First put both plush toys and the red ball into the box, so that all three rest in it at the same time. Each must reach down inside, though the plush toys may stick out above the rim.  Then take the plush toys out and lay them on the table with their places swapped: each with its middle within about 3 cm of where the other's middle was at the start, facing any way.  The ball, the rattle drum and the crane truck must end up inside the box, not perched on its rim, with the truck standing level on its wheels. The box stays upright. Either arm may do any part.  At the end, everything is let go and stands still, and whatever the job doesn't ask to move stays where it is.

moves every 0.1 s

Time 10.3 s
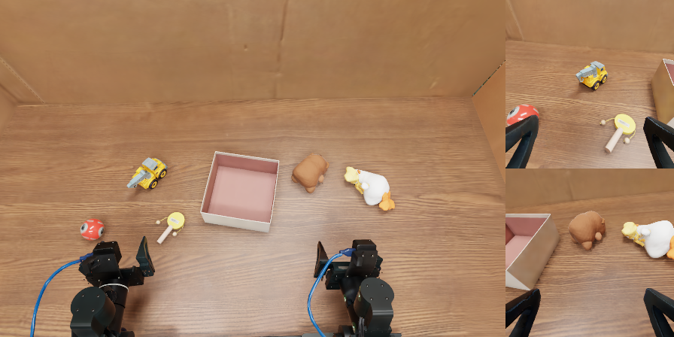C564 R555688298494541591600507504093 L429688295490530595599495512093

L488504504488499499500
L477507509477498498500
L468506513467498497500
L470500517465502496500
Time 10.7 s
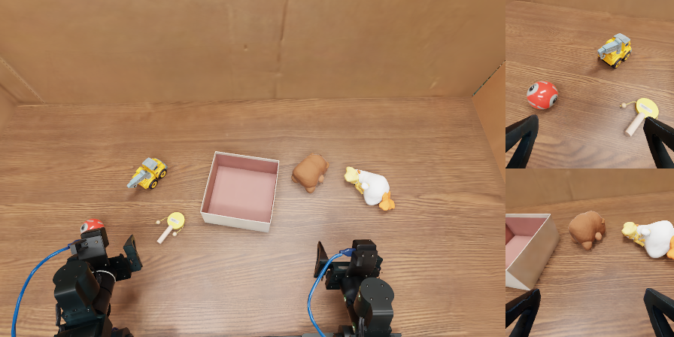C564 R555688298494541591600507504093 L419693295484559579597496523093

L468501520464503496500
L464501522464502497500
L457505523465500499495
L450508524465499502495
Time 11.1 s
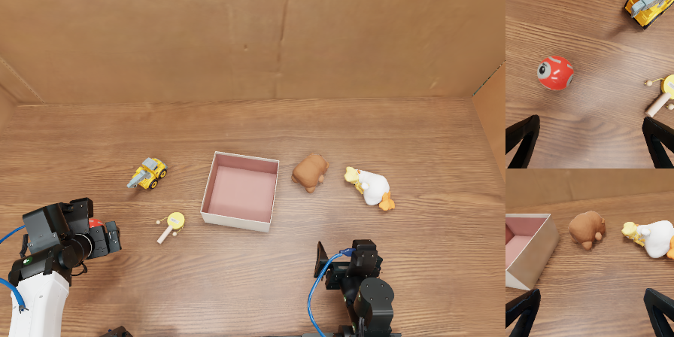C564 R555688298494541591600507504093 L408696299492591540597498525090

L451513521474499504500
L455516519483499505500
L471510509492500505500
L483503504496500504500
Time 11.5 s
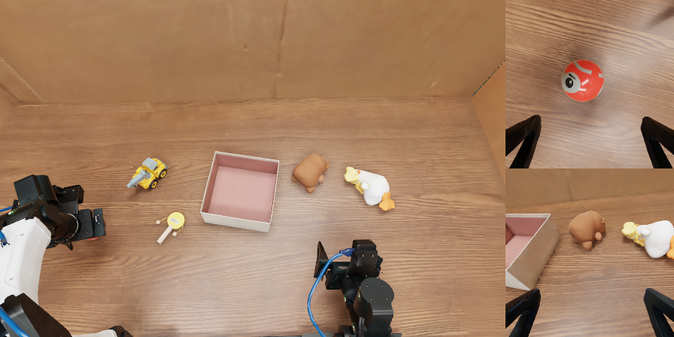C564 R555688298494541591600507504093 L398701303490597521596504526089

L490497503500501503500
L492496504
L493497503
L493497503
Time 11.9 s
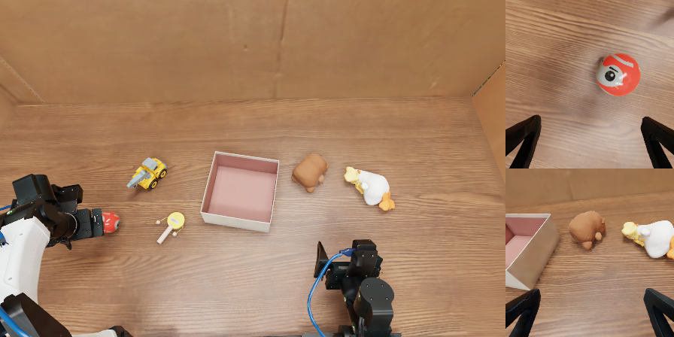C564 R555688298494541591600507504093 L397701303489597521597505526089

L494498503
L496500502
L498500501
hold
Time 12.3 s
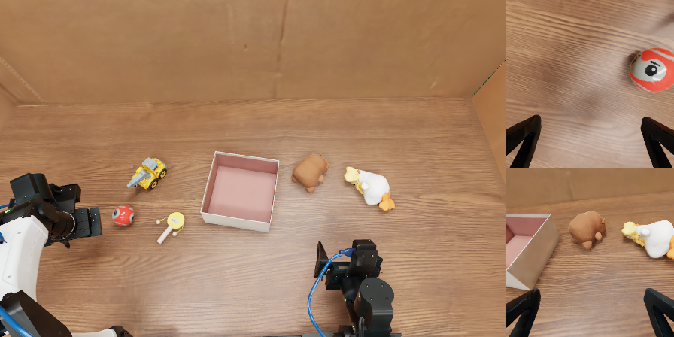C564 R555688298494541591600507504093 L395700304489597521597506525089

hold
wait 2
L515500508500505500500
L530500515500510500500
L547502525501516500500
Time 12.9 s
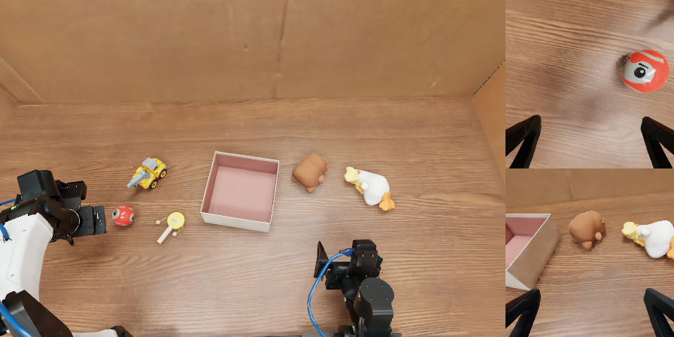C564 R555688298494541591600507504093 L400700306489597521598507519089

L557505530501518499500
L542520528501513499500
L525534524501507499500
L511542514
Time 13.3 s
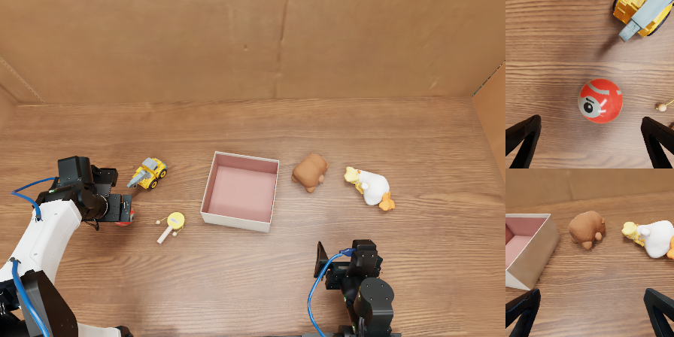C564 R555688298494541591600507504093 L410706318492596527600507504089

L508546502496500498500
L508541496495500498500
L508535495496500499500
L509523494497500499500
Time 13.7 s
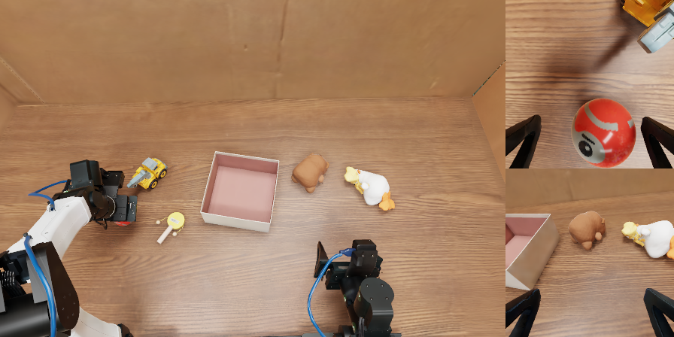C564 R555688298494541591600507504093 L409716321492596526600507504089

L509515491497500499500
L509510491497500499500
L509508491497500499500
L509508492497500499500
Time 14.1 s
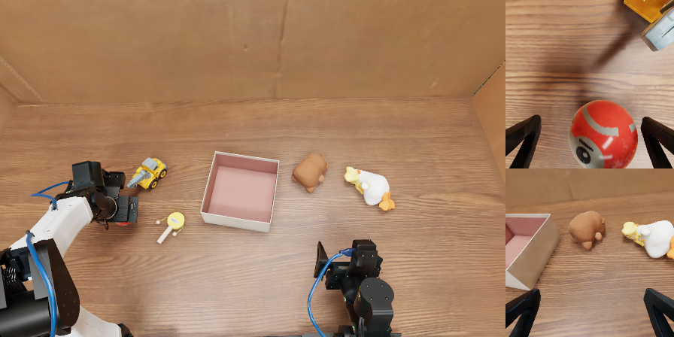C564 R555688298494541591600507504093 L410718321492596526600507504089

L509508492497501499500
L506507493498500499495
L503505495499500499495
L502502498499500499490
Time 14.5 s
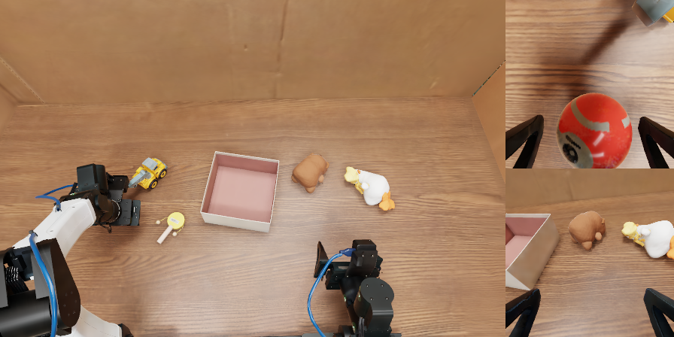C564 R555688298494541591600507504093 L411719319493597524600506504082

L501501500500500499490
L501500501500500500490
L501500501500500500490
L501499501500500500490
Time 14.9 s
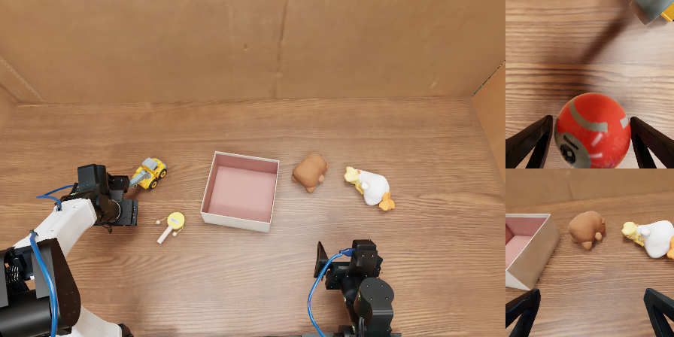C564 R555688298494541591600507504093 L412720319493597523600506504066

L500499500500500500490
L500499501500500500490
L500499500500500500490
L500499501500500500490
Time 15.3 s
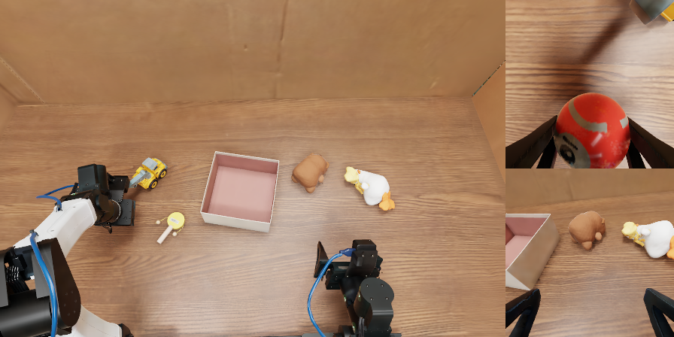C564 R555688298494541591600507504093 L412720319493597523600506504052

L500499501500500500490
L500499501500500500490
L500499501500500500490
L499499501500500500495
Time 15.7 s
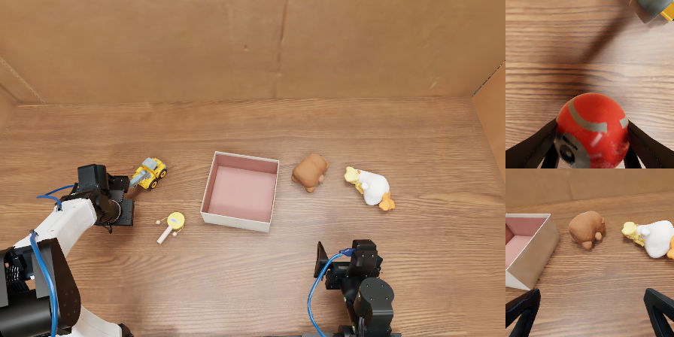C564 R555688298494541591600507504093 L412720319493597523600506504048

L499499501501500500495
R509500510494497495500 L501476506503501500495
R519500520487494490500 L502454510505501501505
R529499533478486483500 L521443513504505498500
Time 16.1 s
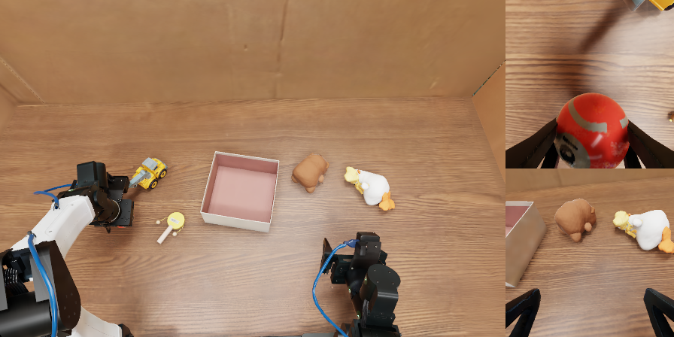C564 R561692301498554584600503501093 L413715317494598519600505503049

R531488543476477479500 L540438517504509495500
R535482552477470477500 L558453511498512493500
R538482554478466477500 L566467505493512492500
R542484554478464478500 L568471503491512491500
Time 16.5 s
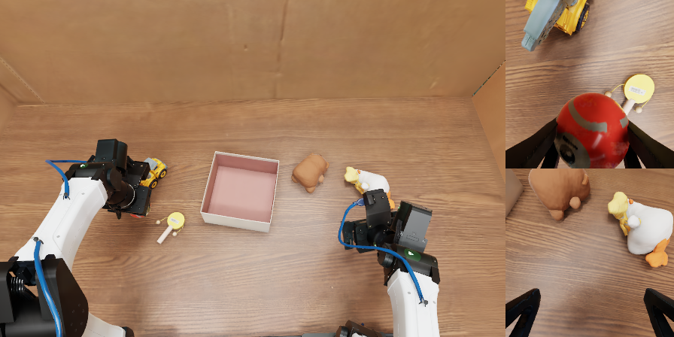C564 R571693314493579560597492522093 L428701319501599513599500489049

R546485556478464480500 L567474503490512491500
R550491558480464482500 L569473505491512489500
R554498558481466484500 L571472507492513488500
R547508548487473487500 L575476507493514485500
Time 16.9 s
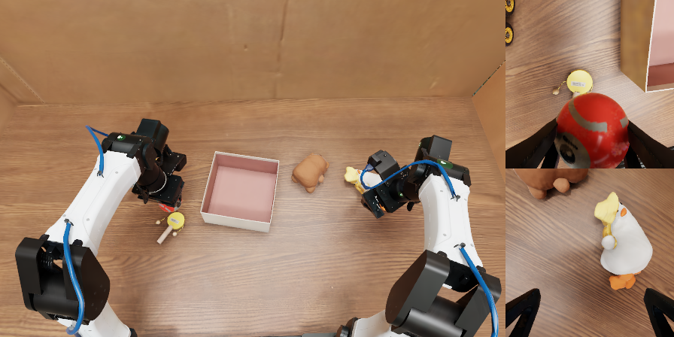C564 R586693333488596527580494560093 L453691320511599496595488472049

R539513539494480490500 L578481506493514483500
R524508520498488494500 L580487504492515481500
R514501511500493496500 L582491503492516479500
R508497505501496497500 L582499502492516479500
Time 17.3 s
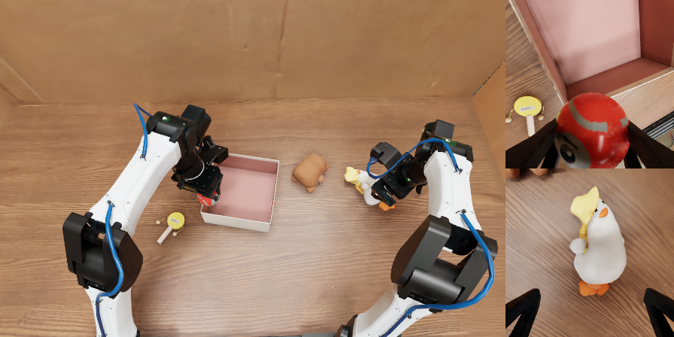C564 R592697339490597521571492570093 L478688323525595484586470458049

R506496506501498498500 L582504500491516479500
R505497505 L569511499491512484500
R505497505 L556516499492508488500
R504499504 L532510499495504492500
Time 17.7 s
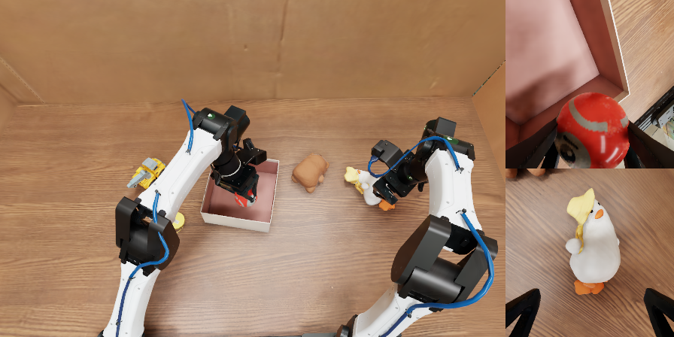C564 R593696340491597522570490571093 L499693323534590472576456451049

R502501502 L515501500498502494500
L506494501499500496500
L504493502500500496500
L503497502500500497500
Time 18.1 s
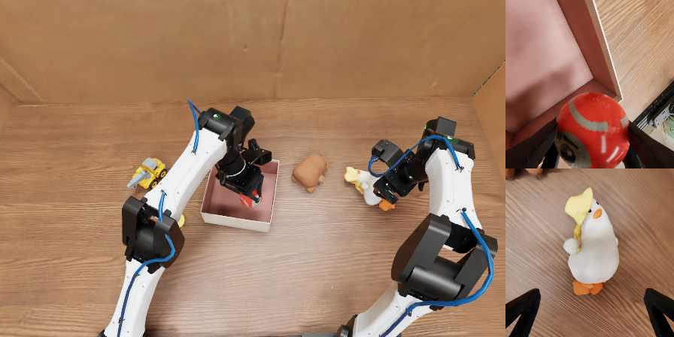C564 R593696341491597522570491571093 L501693323536589471574454451049

L502499501
hold
hold
hold
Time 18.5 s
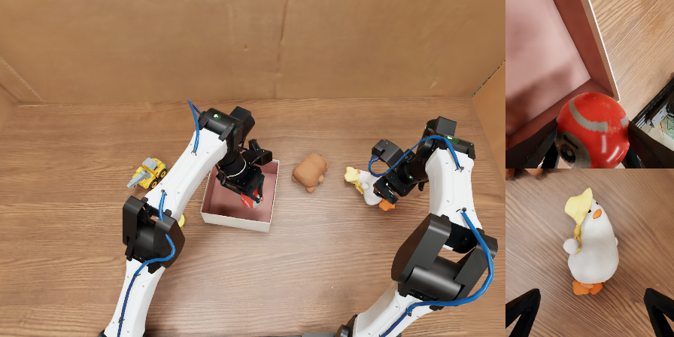C564 R593696341491597522570491571093 L502693323537588470574453452049

hold
hold
hold
hold
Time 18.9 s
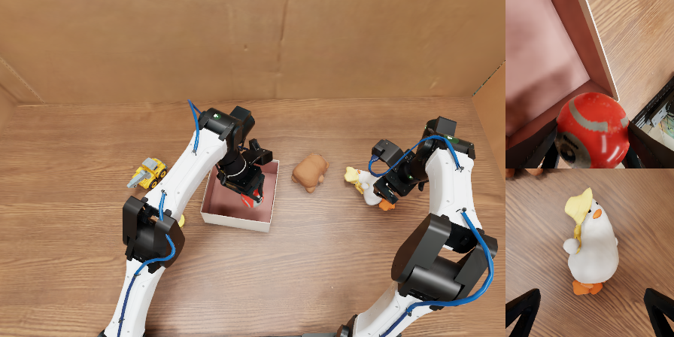C564 R593696341491597522570491571093 L502693323537588470573452451049

hold
R500508502 L503508496498502498500
R500516504 L505515492495504496500
R500526505500501500500 L504529491493503498500
R498533504 L501542492492502501500
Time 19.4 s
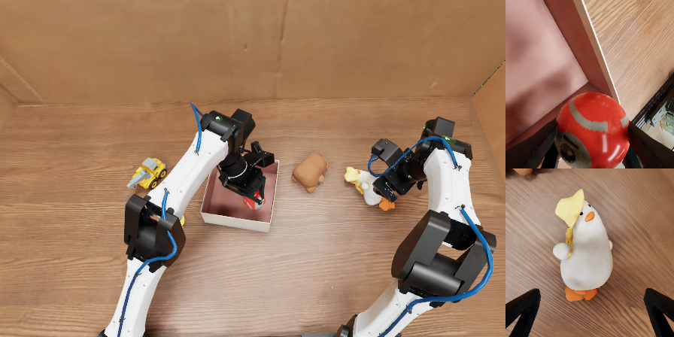C564 R594700344492597524570488570093 L503697323539586467570449450049

R495536500 L499546493494501502500
R493536499497501502500 L498545493496500502500
R493531498498501501500 L499538490497500502500
R493528498 L499533487497500502500
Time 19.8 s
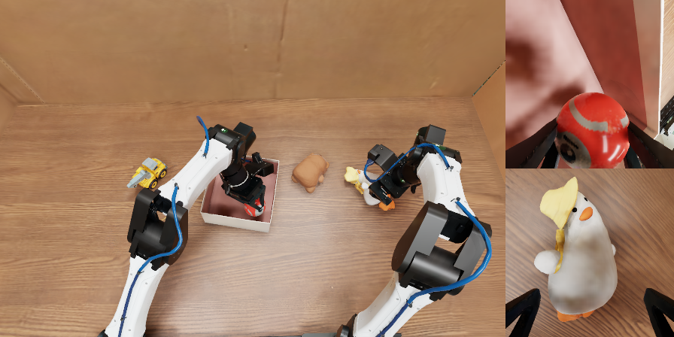C564 R595709345493597524571488570093 L504711323539585466570448451049

R492524498498501501500 L500527486497500502500
R491523498497501502500 L501523485497500502500
R490518496497501502500 L501514488497500501500
R490513496 L500507490497499502500
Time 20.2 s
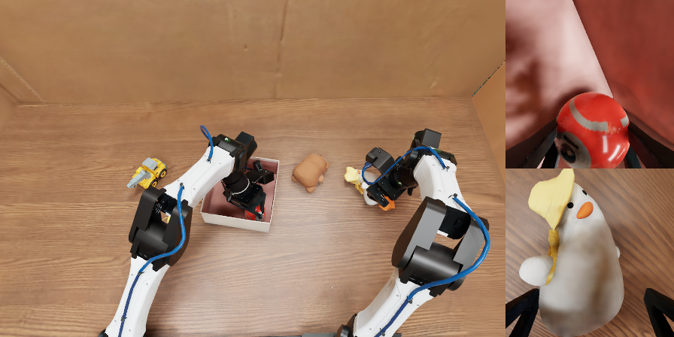C564 R595713345492597523571489569093 L504717320538585464570448451049

R490509497 L500503492
R491508498 L500503493
R491508497 L500503493
R492507497 L500503493
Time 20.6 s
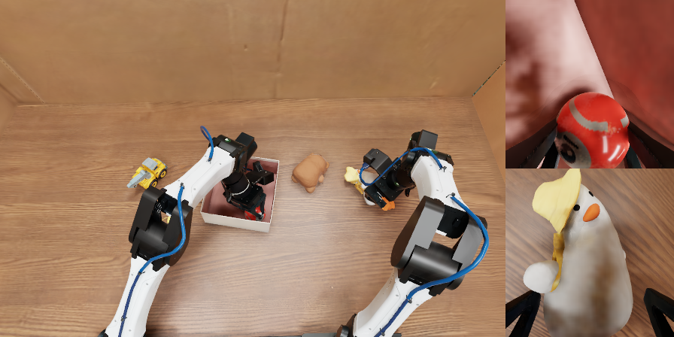C564 R594714345492597523571490569093 L504717320538585464570448451049

R496504498499500500495 L500502494499500501520
R498501500500500500495 L500500497499500500520
R500500500500500500490 L500498499500500500511
R500500500500500500490 L500497501
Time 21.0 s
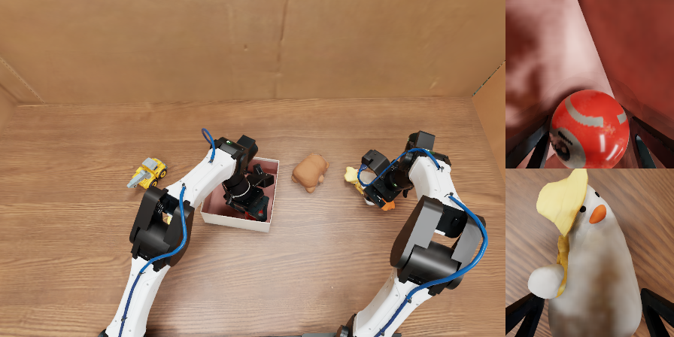C564 R593715344492597522572491569083 L504719318537585463571448453068

R500500500500500500490 L500497501
R500500500500500500490 L500497501
R500500500500500500490 L500497501
R500500500500500500490 L500497501
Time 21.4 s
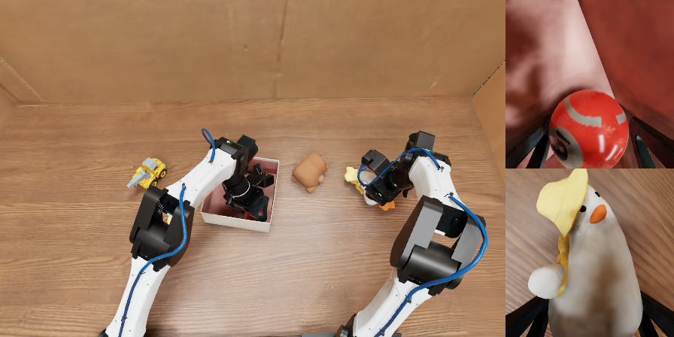C564 R593715344492597522572491569068 L504719318537585463571448453068

R500500500500500500490 L500498501
R500500500500500500490 L500498501
R500500500500500500490 L500498501
R500500500500500500495 L500498501
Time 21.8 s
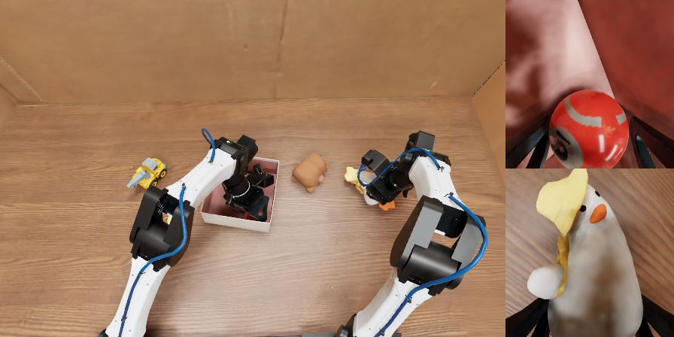C564 R593715344492597522572491569063 L504719318537585463571448453068

R500500500500500500495 L500498501
R499476503503500499495 L498488508503499499500
R499451506505499498505 L495478516505499498500
R480439508506499498500 L489469520505499499500
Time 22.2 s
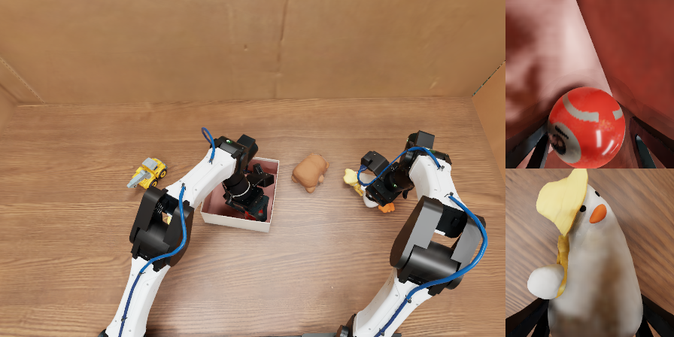C564 R591713342490598518572494570063 L504716319537585462571448453068

R464429515510499496500 L484464524505500500500
R445435515509499497500 L483448522508499498500
R436446510506500499500 L486436519510500496500
R434456506503501500500 L473443516512500499500
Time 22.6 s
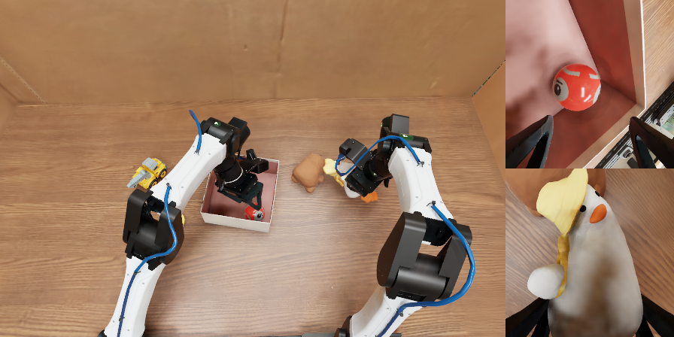C564 R571700344490598519567492574063 L499701322538585465571449452068

R435459504502502499500 L460454519514500501500
R435455507504503499500 L441469524516498504500
R434451509506503499500 L429481528517498507500
R433453510508504499500 L424491528517498508500
